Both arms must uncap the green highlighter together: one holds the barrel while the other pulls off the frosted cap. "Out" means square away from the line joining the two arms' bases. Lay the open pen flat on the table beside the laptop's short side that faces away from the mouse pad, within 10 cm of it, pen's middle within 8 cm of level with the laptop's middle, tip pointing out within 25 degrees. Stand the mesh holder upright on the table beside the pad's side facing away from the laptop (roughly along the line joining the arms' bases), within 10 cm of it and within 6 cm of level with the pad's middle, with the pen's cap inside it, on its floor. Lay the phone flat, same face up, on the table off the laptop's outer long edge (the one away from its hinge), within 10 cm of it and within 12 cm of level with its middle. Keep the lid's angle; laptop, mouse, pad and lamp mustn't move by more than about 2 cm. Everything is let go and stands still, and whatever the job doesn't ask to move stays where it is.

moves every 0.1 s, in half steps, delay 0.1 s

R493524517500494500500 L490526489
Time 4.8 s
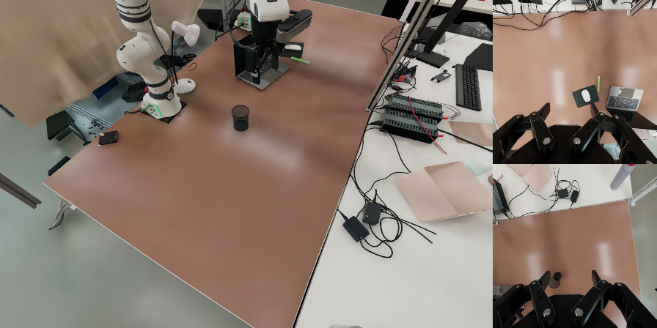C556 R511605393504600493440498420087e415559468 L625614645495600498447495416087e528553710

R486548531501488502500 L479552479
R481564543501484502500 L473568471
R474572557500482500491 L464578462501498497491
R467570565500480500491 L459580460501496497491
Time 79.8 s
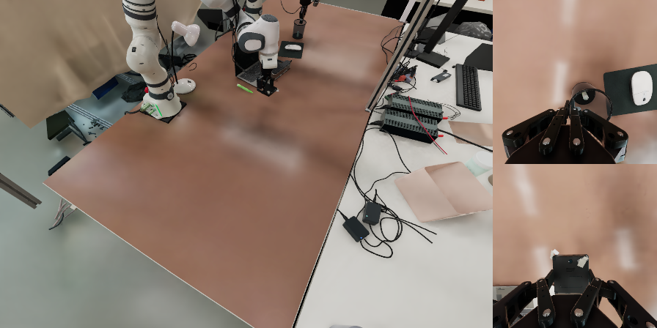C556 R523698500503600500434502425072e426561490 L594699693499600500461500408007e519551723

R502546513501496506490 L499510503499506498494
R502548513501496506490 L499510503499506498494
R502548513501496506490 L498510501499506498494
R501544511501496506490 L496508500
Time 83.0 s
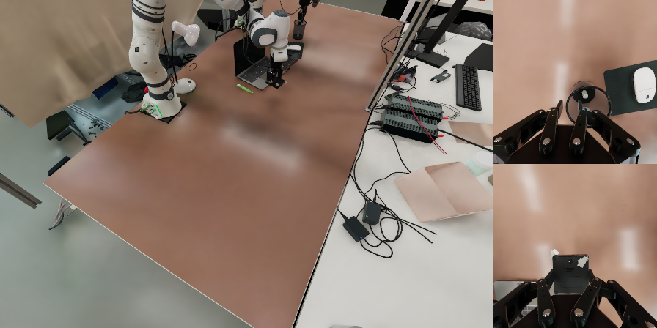C556 R536702522502600501437503423072e438570497 L594699693499600501457501410037e519551724

R578526574496504506490 L499382503
R577526572496504506490 L496384506
R579526571495504504490 L495412507
R579528571495504504490 L495442507
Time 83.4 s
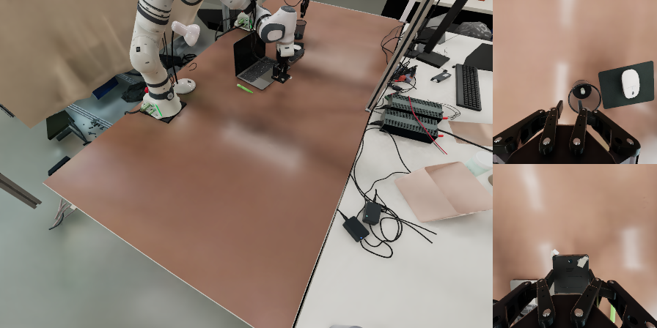C556 R545702534502600502437503423072e445577502 L595686692499600501457500409037e509551731

R577528567495504504490 L493468508
R575544564493504503490 L493482508
R572560557493504503490 L493486508
R558562538493506503490 L493486508
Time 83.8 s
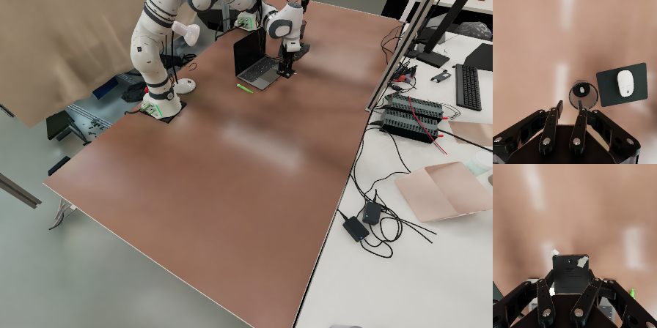C556 R553703546501600503437503422072e450585506 L595682692500600500458500409037e505551733

R544572517493506503490 L495486507
R530574499493506503490 L498486505
R523570487493506503490 L499490503
R520562486495506503490 L500494500
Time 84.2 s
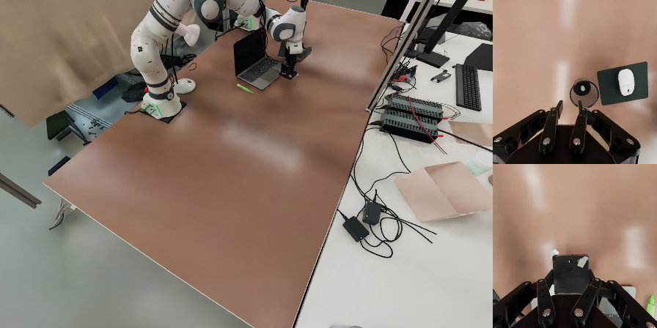C556 R557710551500600502437502422072e455593510 L594681693499600501458501409037e503551734

R518554487494506501490
R520548486496504500490
R520542486495504498490 L497504499
R521542488495504498490 L497504499
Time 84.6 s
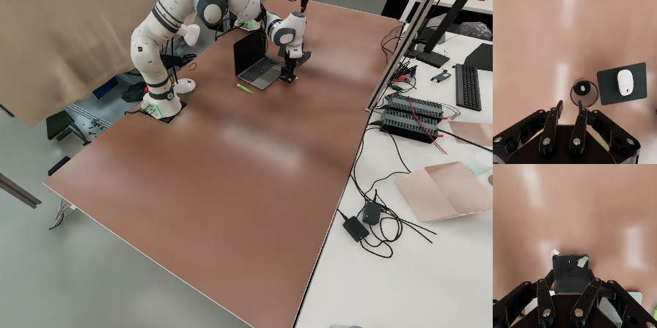C556 R557715551499600502437501423072e457597510 L595680693500600500459500409037e502551734

R520542486495504498490 L497504499
R518544487496506500490 L498504501
R518542487496506500490 L500504500
R521536488495506498490 L500504500
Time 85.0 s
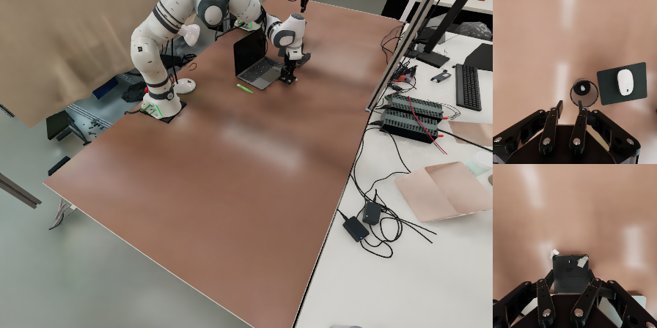C556 R557718551499600502437501422072e457598510 L594680693500600501459500409037e502551734

R521530488495506498490
R521526488495504498490
R518524487495504498490
R518524487495504498490
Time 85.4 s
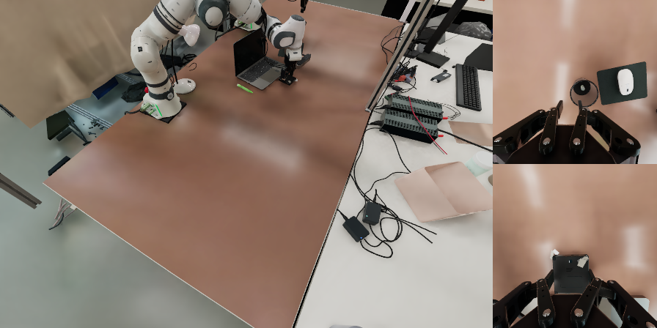C556 R558719551499600502437501423072e458599510 L594680693500600501459500409037e502551734

R514524489
R510518493
R507510497
R501508497
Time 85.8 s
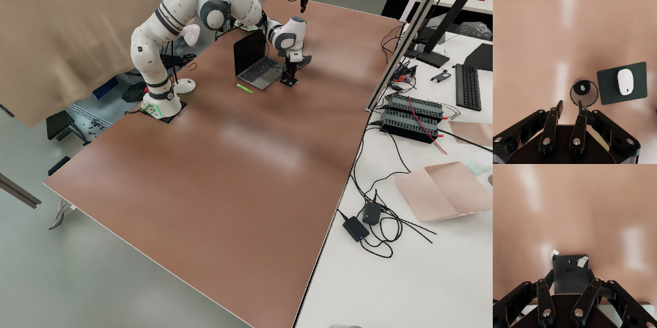C556 R560721550501600499436500423072e459602510 L594680693500600501459500409037e502551734

R496506497
R495508498
R495506498
R495508498
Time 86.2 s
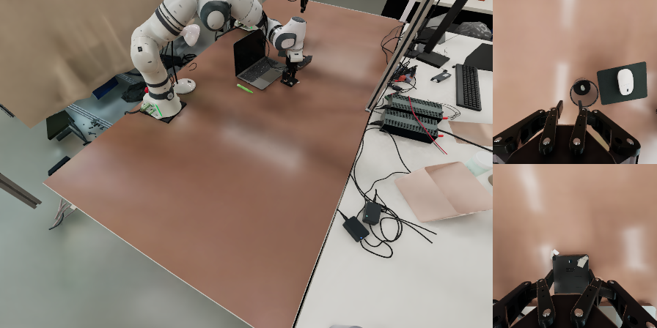C556 R560721549501600499435500424072e459602510 L594680693500600501459500409037e502551734

R495508498
R495508498
R495508498
R495502498501500502514
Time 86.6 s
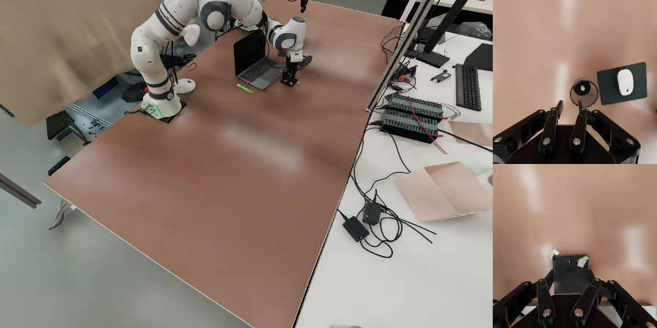C556 R560721549501600500435500424072e459602510 L594680693500600500459500409037e502551734

R495498498
R495498498501500502515
R495498498501500502509
R495464503
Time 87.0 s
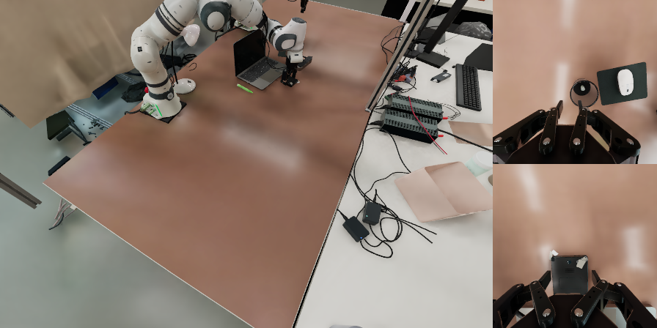C556 R560722549501600500435500424086e459602510 L594681693500600501459500409037e502551734

R495430504
R494402505
R489382501
R484372499
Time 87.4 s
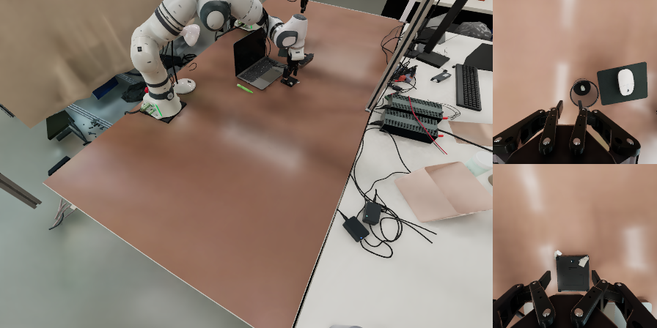C556 R562716550501600500435501424086e459600509 L594681693500600501459500409037e503551734

R480372496
R477408498
R477444498
R475474499
